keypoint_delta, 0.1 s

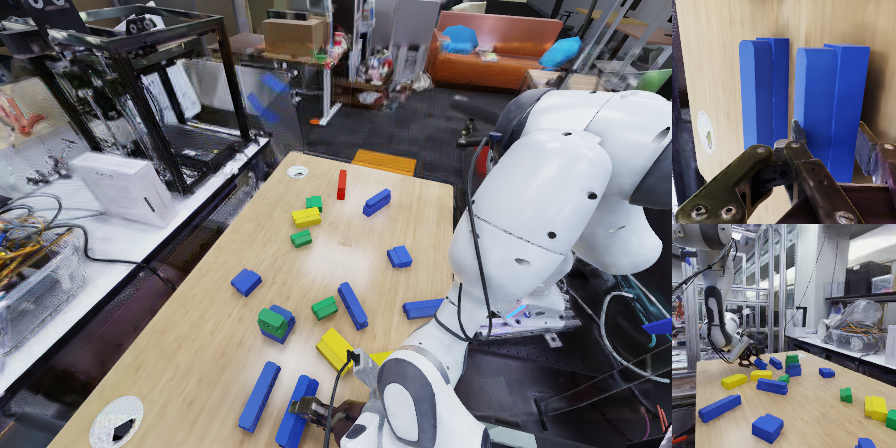R -42 664 106, -73 64 25, 60 77 -21, 39. Camera 696, 3 72 69, 100 -4 0

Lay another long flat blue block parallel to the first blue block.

R501504503523530491477471507
